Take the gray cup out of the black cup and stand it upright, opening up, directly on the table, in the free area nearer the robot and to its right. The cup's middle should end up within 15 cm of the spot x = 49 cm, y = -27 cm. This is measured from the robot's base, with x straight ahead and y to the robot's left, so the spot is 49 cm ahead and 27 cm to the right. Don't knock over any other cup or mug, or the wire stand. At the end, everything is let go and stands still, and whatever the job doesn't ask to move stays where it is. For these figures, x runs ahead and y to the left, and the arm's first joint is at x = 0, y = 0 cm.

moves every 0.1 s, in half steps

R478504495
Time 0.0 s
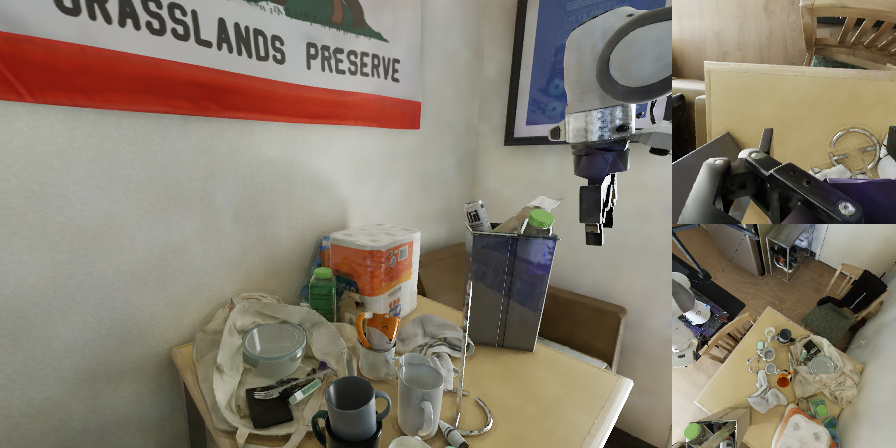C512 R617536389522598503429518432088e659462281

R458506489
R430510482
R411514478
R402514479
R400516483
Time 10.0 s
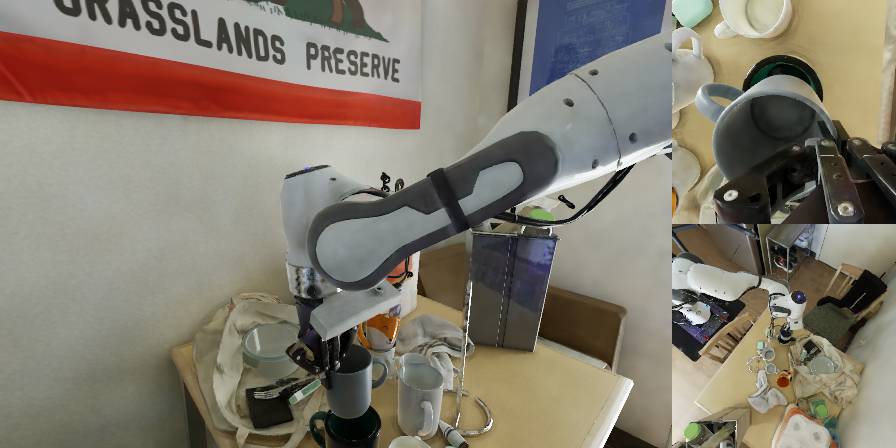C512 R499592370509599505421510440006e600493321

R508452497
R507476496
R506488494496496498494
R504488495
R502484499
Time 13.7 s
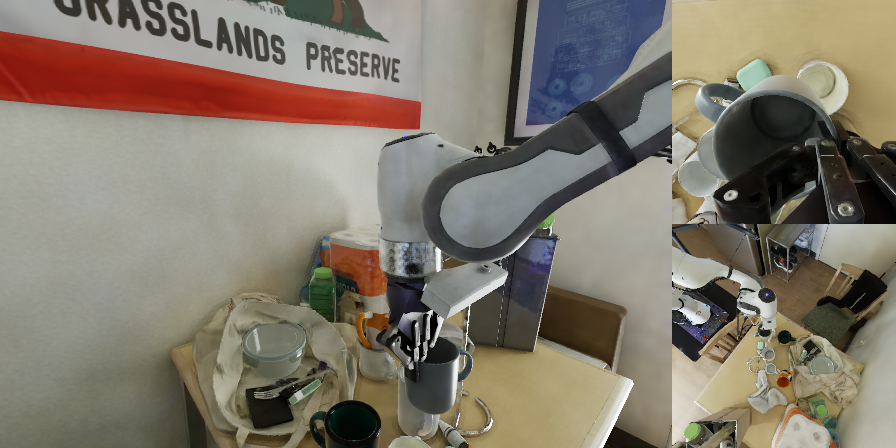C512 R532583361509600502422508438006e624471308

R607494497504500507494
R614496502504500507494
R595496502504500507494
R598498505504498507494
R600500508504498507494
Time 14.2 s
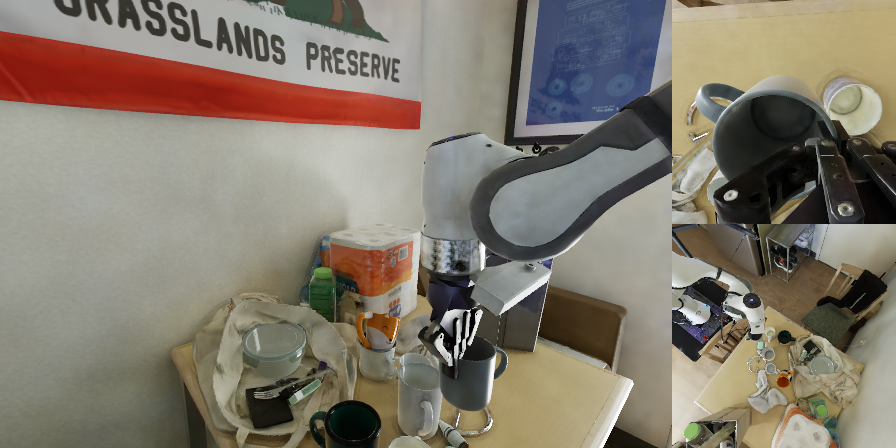C512 R549582363508600501422507438006e634466302

R607502513504498507494
R589500510504500507494
R589502515504500507494
R592502518504500507494
R599506523504500507494
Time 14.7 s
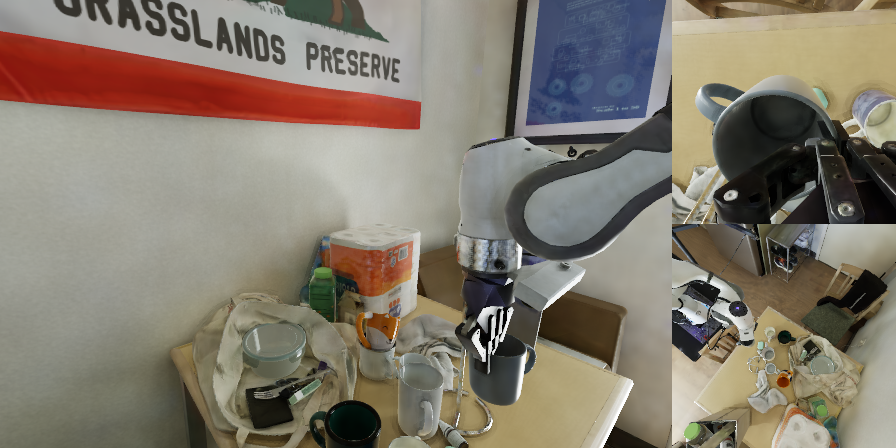C512 R563583368507600501422506438006e640464298

R583504519504500507494
R585506522504500507494
R584508525504500507494
R591510533506498506494
R574508524506500506494
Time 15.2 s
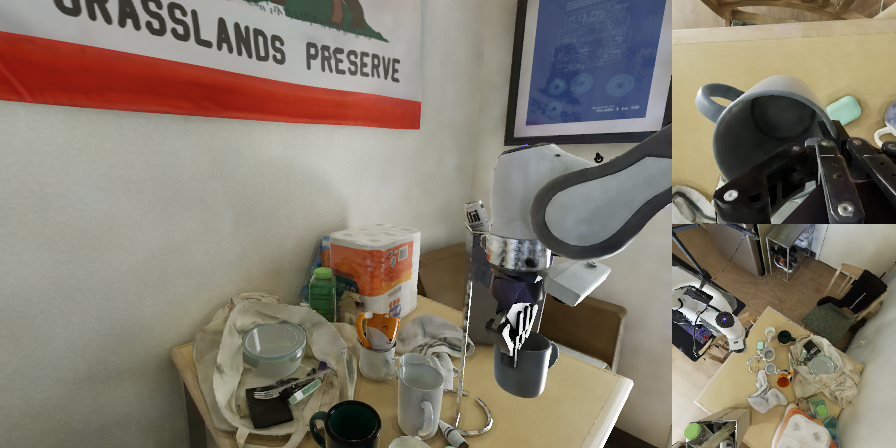C512 R577585375506600501421505439006e644463297

R575510529506500506494
R577512532505498504494
R585514541505498504494
R571512534507498503494
R569516539507498503494
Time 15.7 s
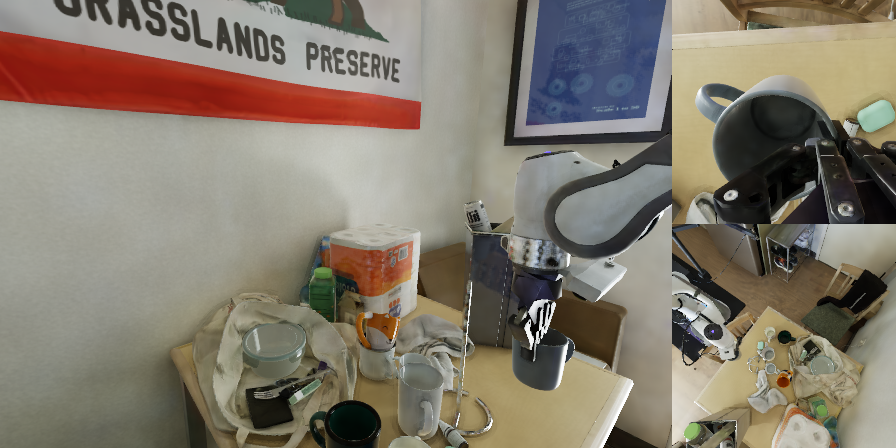C512 R590587382505600500421504439006e647463297

R569520542507498503494
R574526550507498503494
R563526543506498501494
R563532548506498501494
R561536552504498500494
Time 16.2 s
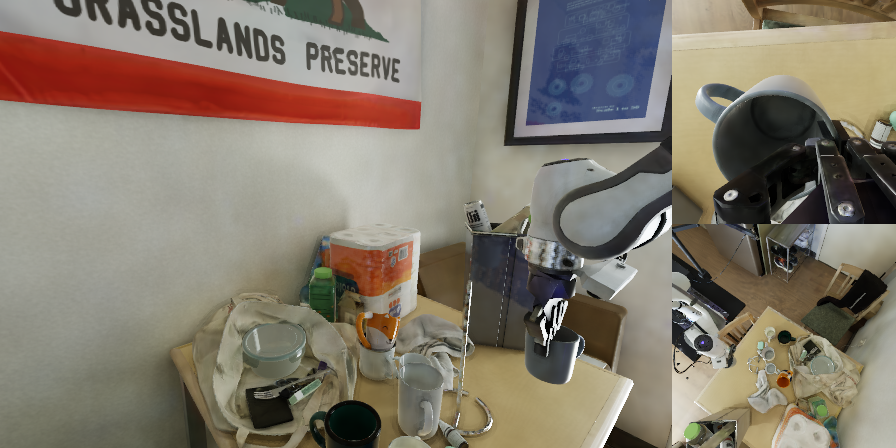C512 R601590390504600501421503439006e647463300

R564540561506498499494
R552532553506498499494
R552536560506498499494
R550540565504498500494
R555546572504498500494
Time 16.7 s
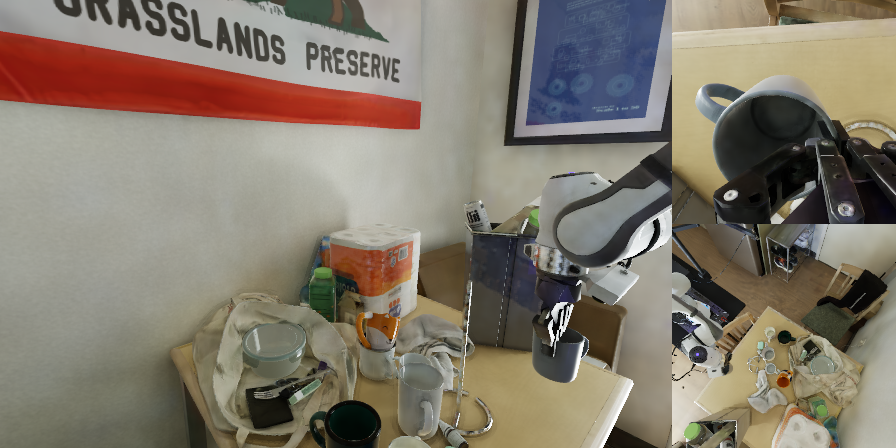C512 R610596399504600501421504439006e646465307

R545540561
R540550560
R535556560
R537564567
R529554555
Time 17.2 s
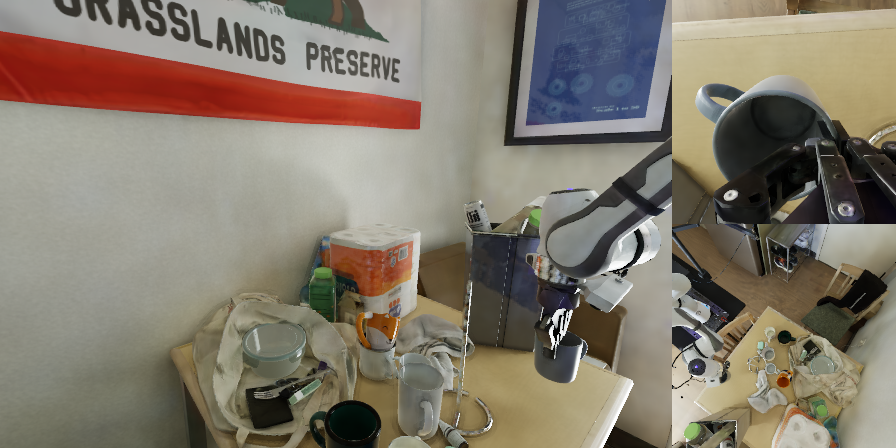C512 R618605409505600501421504439006e642469317

R526562550
R520562544
R518562540
R516550533
R511546526
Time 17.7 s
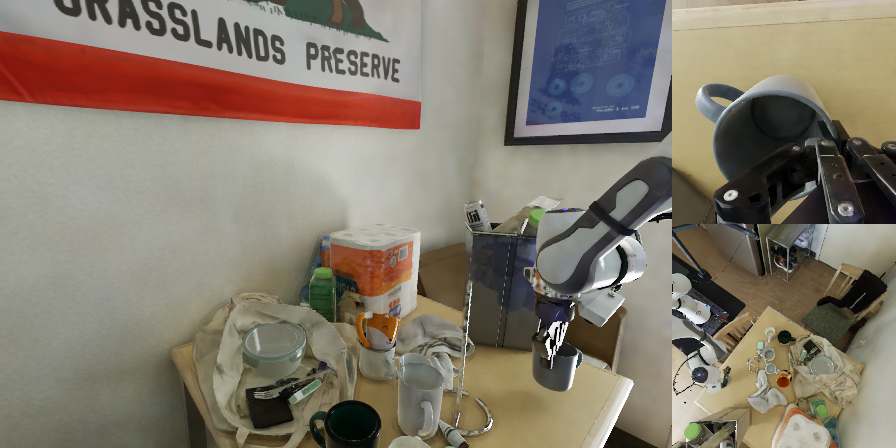C512 R621614415505600501421504439006e640474326

R508540521506498501494
R505534516507498503494
R504530514505500504494
R505526511
R504518510
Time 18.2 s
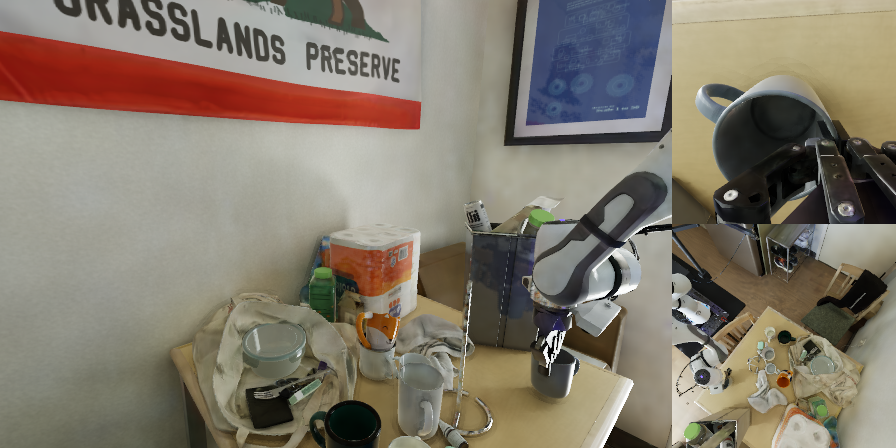C512 R622621417505600501421505438006e638477331

R503518508
R500518507
R500520507
R500518504
R500514504
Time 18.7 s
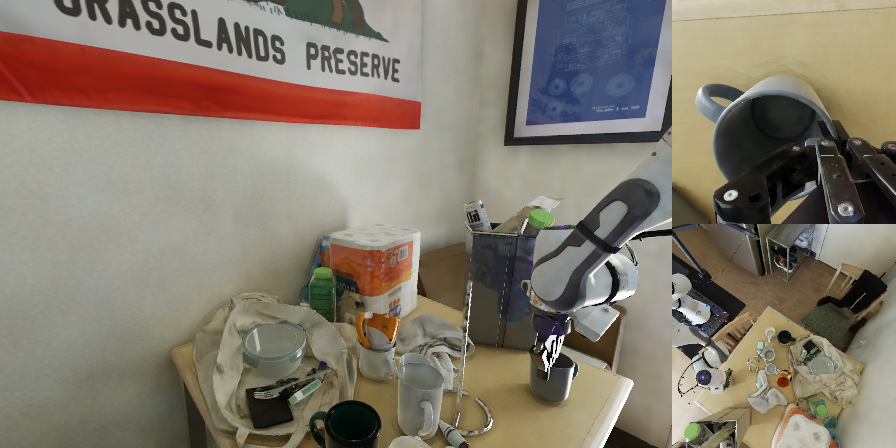C512 R623624417505600501421505439006e637479333

R500508504
R500504504
R500502504
R500500504
hold
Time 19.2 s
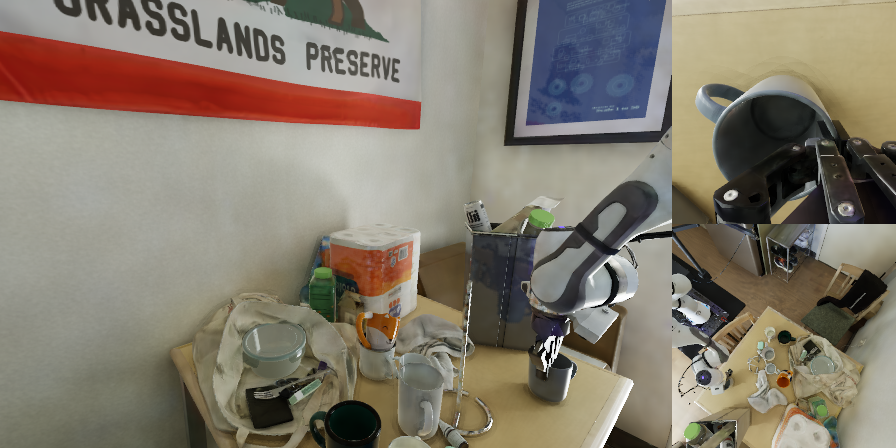C512 R622624418504600502421505439006e637479334

R502502496
R501502494
R500502493
R500500493
R500498496
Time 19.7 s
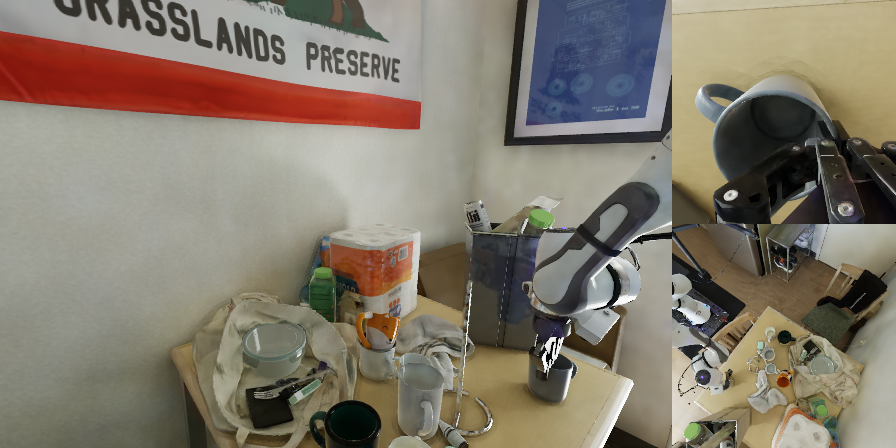C512 R623625418504600503421505439006e638479334

R500498496
R501498494
R501498494
R501498494
R500498496
R500498496
R500498496
R500498496
hold
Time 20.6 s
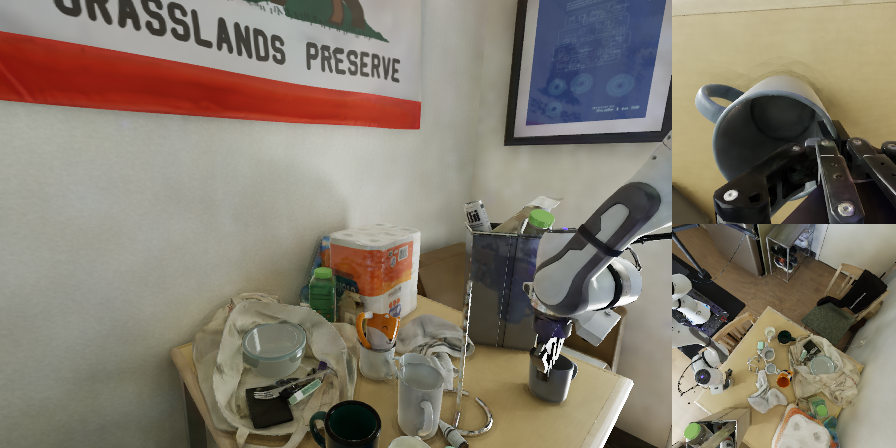C512 R623625418503600503421505439006e638479334

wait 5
R499502503
R499506503
R499510503
R499514503
R499518503
R499520503
R499524503
R499528503
R499532503
R499536503
R500500500
hold
hold
hold
R500500500500500500538
R500500500500500500538
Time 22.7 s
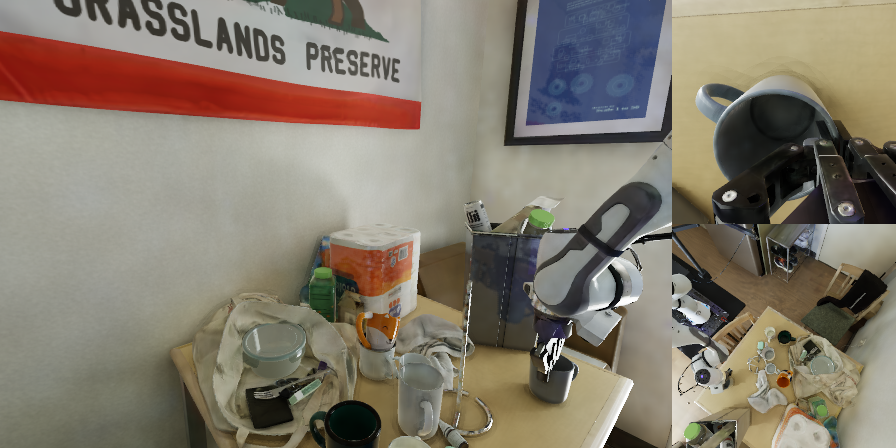C512 R623625418503600503421505439013e638479334

R500500500500500500535
R501504497500500500526
R501506497499500498517
R501506497499500498508
R502504499
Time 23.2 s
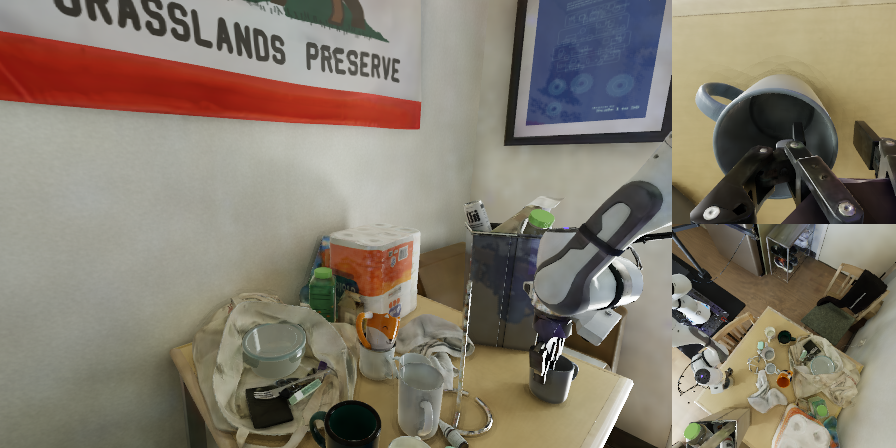C512 R622624418503600503421505438044e638479333

R503504501
R503504501
R504504502
R504504502
R502504503
R501504502
R501488502
R501474502
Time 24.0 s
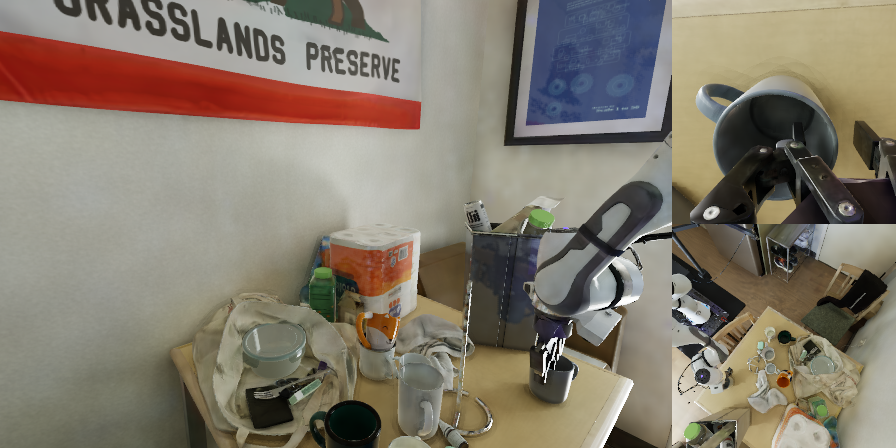C512 R623625417504600503421505438044e638479333

R501438502500500500517
R499404503500500500517
R499376503500500500540
R500362500500500500531
R501380497500502500523
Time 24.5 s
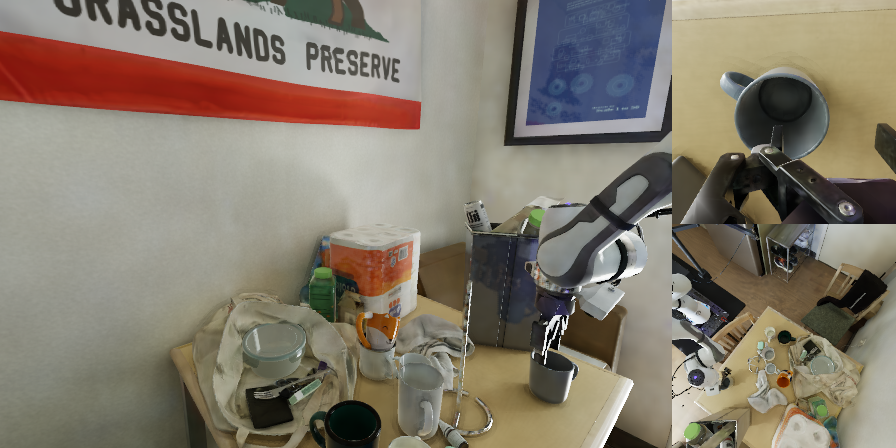C512 R623610418503600503422504438078e641473326

R501404497500502500514
R502442496502502499505
R501470497
R501488497
R501494497
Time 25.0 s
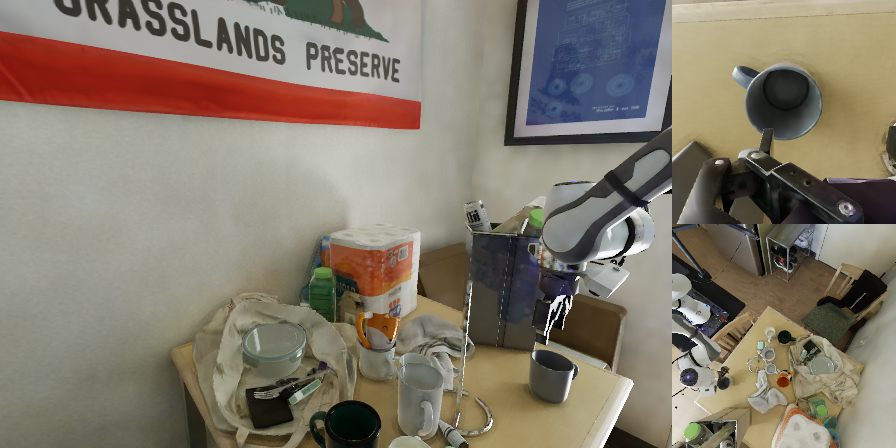C512 R622601418503600503422504438088e643470320

R502494496
R503494498
R501494497
R501494497
R501494497
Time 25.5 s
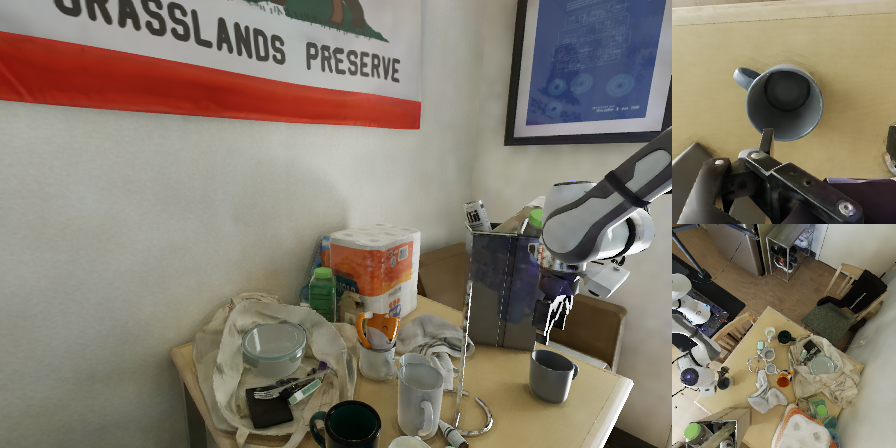C512 R623600418504600503421505438088e643470320

R501494497
hold
hold
hold
hold
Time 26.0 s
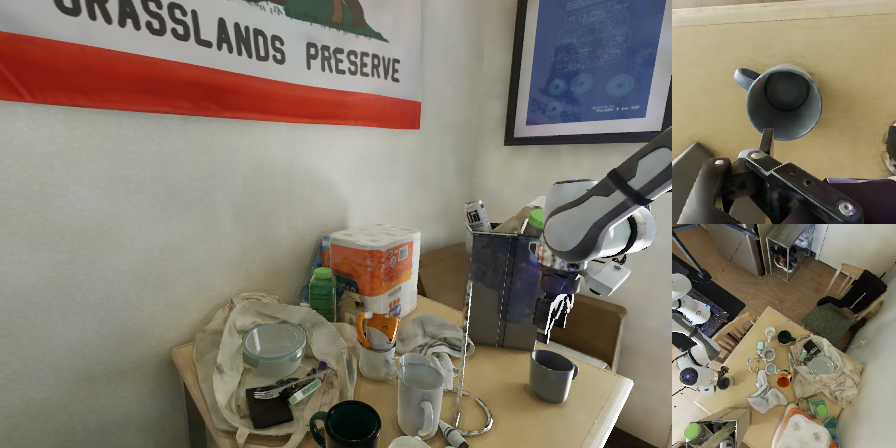C512 R623600418504600503421505439088e644469319

hold
hold
hold
hold
hold
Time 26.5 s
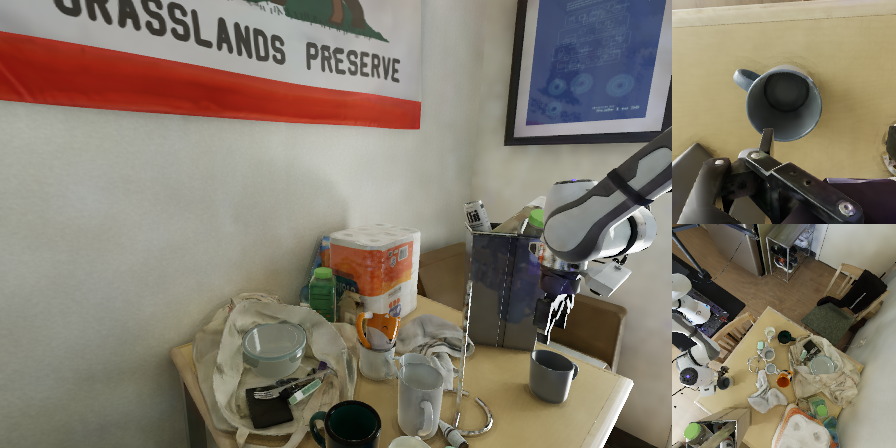C512 R623600417504600503421505439088e644469319

hold
hold
hold
hold
hold
